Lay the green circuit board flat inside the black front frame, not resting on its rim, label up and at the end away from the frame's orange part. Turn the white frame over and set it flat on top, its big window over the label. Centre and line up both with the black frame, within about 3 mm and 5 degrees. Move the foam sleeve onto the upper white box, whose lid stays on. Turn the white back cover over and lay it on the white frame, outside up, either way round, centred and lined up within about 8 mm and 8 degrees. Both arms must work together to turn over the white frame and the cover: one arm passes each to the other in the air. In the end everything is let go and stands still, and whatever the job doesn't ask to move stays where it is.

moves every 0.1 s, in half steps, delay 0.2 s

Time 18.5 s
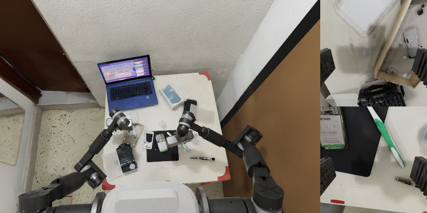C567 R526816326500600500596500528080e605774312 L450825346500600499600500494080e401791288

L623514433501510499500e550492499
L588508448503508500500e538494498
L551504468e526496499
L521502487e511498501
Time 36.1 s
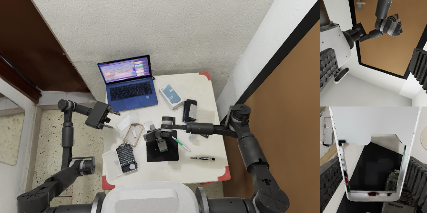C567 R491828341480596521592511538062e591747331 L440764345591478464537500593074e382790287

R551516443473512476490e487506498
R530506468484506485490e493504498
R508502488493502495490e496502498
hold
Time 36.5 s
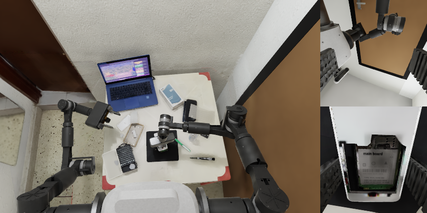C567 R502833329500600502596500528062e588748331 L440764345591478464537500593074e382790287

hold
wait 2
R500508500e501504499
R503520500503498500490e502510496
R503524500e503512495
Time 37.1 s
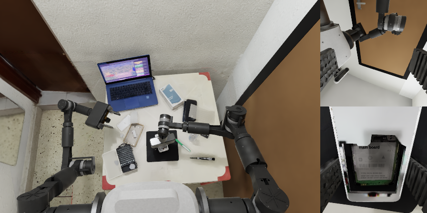C567 R502834329500600502596500527062e588749330 L440764345591478464537500593074e382790287

R501514499e502506496
R501504499
hold
hold
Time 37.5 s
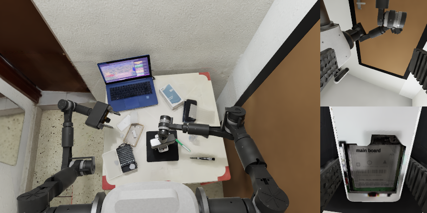C567 R503836329500600502596500528062e588750330 L440764345591478464537500593074e382790287

hold
R500502500e501502499
R503508500e501504499
R501510499e501504499
R501506499e501502499
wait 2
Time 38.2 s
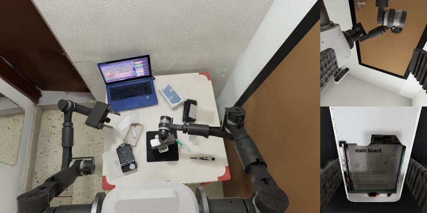C567 R503837329500600502596500528062e588750329 L440764345591478464537500593074e382790287

hold
hold
R500498503e500498500
R498490504e500494503
R500488506e500494503
R500492503e501496501
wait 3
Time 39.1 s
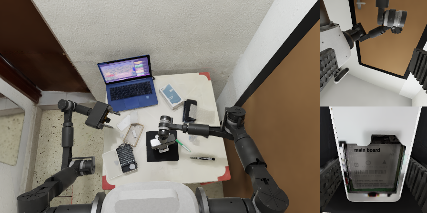C567 R503837329500600502596499528062e588750330 L440764345591478464537500593074e382790287

hold
R500500500500500500514
R500500500500500500511
hold
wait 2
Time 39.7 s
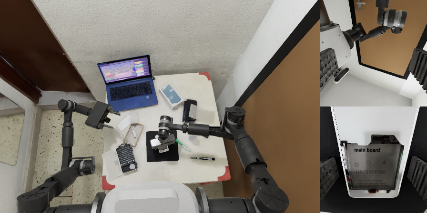C567 R503837329500600502596499528074e588750330 L440764345591478464537500593074e382790287

hold
R500488500
R500476500
R500446503500500500507
R500420503500500500507
R497446505
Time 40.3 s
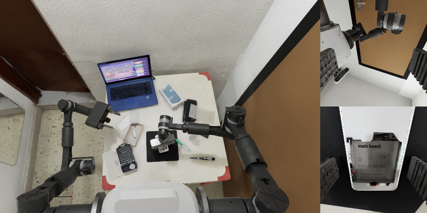C567 R503829328500600501596499529079e588747331 L440764345591478464537500593074e382790287

R498484504
R501498501
hold
hold
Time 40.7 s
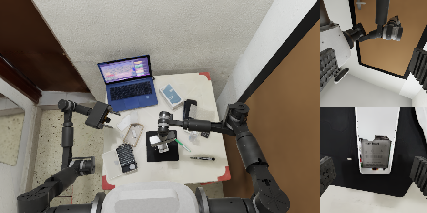C567 R502823330499600502596500529080e592742333 L440764345591478464537500593074e382790287

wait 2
R530492500e531494502
R597470494e598478504
R647452487497500500500e649462499
R630458489e631464493
R564480499e564480494
R517496501
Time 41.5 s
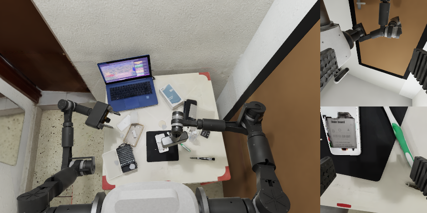C567 R526817326500600500596500529080e606739333 L440764345591478464537500593074e382790287

hold
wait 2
L506504500501500501500e500498503
L523514501506504510500e499494511
L543530500513508521500e497486521
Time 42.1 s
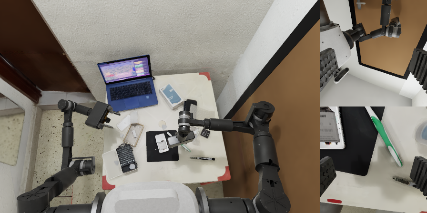C567 R527816326500600500596500529080e613738332 L441764345591478464537500593074e382789288

L560544498521512530500e498480531
L568560495528514537500e498476537
L568572495536518543500e499470544
L561584496544522549500e500464548
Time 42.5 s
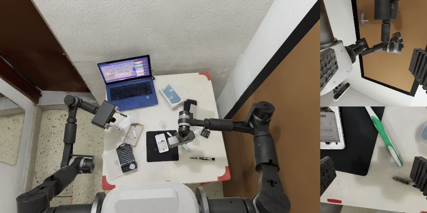C567 R527816326500600500596500529080e613738332 L452775345590504456544495590074e382785294

L548592503551526551500e501458552
L532594512557530551500e503454554
L516592524561534553500e504450553
L499582535564538553500e506450551
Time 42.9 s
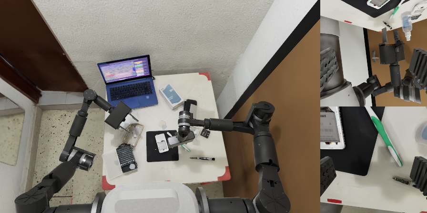C567 R527816326500600500596500529080e613738332 L463797347566559453567484573074e382776305

L487568549565540549500e507450547
L480552558563542546500e508452542
L478536562557540543500e509454537
L481518563553538538500e508458533
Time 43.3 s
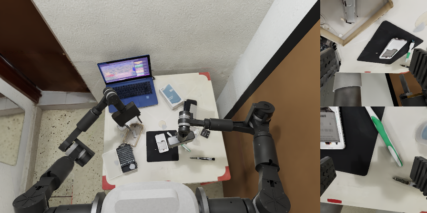C567 R527816326500600500596500529080e613738332 L460811356531591473588483545074e383768313

L484506557545536532500e507464526
L487500549537532526500e506470522
L492496536527524519500e505478514
L497496521515514511500e502488509
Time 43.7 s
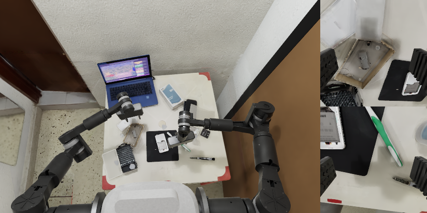C567 R527816326500600500596500529080e613738332 L457813368504600502598496517074e385761318

L500498508507504505500e503494503
hold
hold
hold
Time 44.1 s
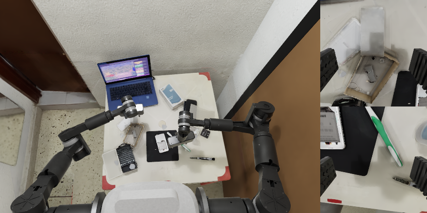C567 R527816326500600500596500529080e613738332 L456813371500600509599499511074e385759320

hold
L499506501e500504497
L495518507507500502500e498518489
L494534514518500502500e496538477
L494548511525500504500e494554463
L494554505527500506500e494562454
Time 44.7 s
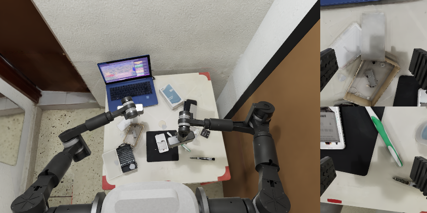C567 R527816326500600500596500529080e613738332 L455816374499599516599500511074e385762317

L496550501527500503500e493562450
L499542499525500501500e492560449
L502534493523502501500e494552452
L505526490518502500500e495542459
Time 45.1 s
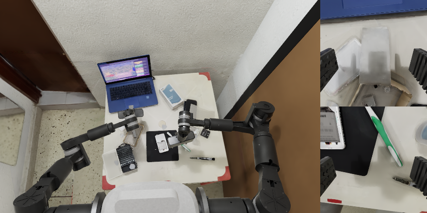C567 R527816326500600500596500529080e613738332 L454824377495593537599500511074e384773309

L502516490511502501500e496526474
L499508493e498510489
hold
hold
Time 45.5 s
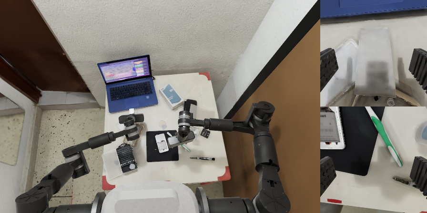C567 R527816326500600500596500529080e613738332 L454828375495589546599500510074e383780303

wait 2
L501514499e502504496
L503536497e501510489
L502540496e501512489
L499522496e499506493
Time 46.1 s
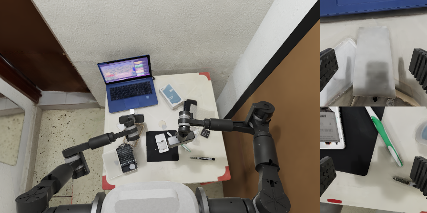C567 R527816326500600500596500529080e613738332 L455831375496589546600499510074e383780302

L499506499
hold
hold
hold
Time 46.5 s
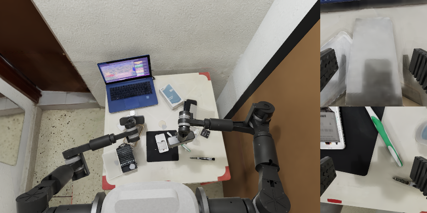C567 R527816326500600500596500529080e613738332 L455833375496589546600500510074e383781301

L501504499e501502499
L501510499499498499500e504502499
L503512500e506502498
L503506500e504502499
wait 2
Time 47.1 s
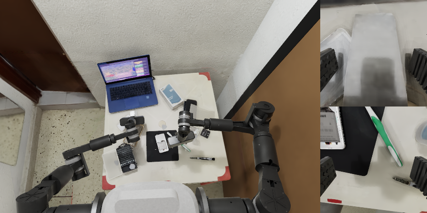C567 R527816326500600500596500529080e613738332 L455836375495589545599500511074e383782301

hold
hold
L500500500500500500463
L500500500500500500463
L500500500500500500479
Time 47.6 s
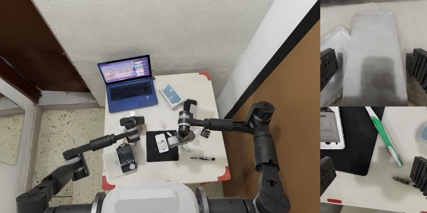C567 R527816326500600500596500529080e613738332 L455835375495589545599500511058e383782300

L500500500500500500490
L500500500500500500491
L500500500500500500491
L500478500
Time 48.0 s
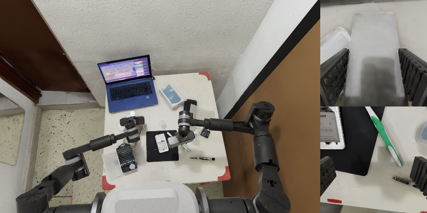C567 R527816326500600500596500529080e613738332 L455835374495589545599500511046e384782301

L499456501
L514452509500504500490e530510492
L526460517500510500490e545514487
L551450521499514499490
L562430536500520500490
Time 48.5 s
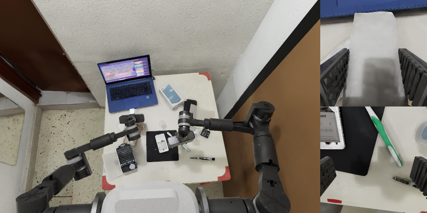C567 R527816326500600500596500529080e613738332 L458826377497589545600501506045e389780302

L567416545501522499490e563470529
L564416545501522499490e568472522
L556438530500516497490
L540452524500510497490
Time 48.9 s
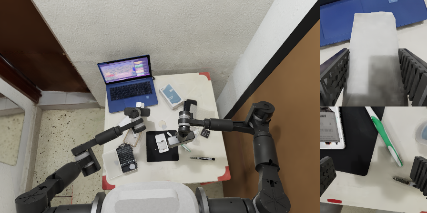C567 R527816326500600500596500529080e613738332 L469813384503589545600501491045e397776306

L519476512
L505490506
hold
Le505506493
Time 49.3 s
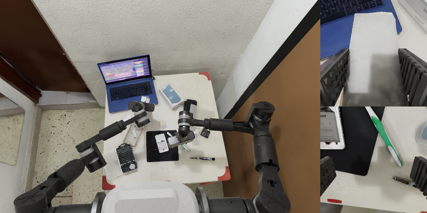C567 R527816326500600500596500529080e613738332 L474807387506589545599500487045e403772309

L507502502503504500490e500500500
L528506510503510497490e501490507
L548510527506518498490e509482513
L567512539509524495490e517476517
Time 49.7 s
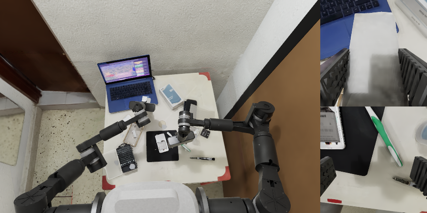C567 R527816326500600500596500529080e613738332 L478807387509589545599498483045e404771309

L582512544512530495490e523472520
L586510549513532494490e527466521
L588506550516532494490e527464521
L581504551516532494490e527462521
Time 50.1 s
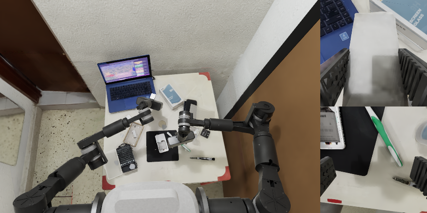C567 R527816326500600500596500529080e613738332 L494810397524584549593496462045e407766313

L572500548516528494490e526462520
L560494543517524495490e523466517
L547492538516520497490e519472512
L534494529513514496490e515478508
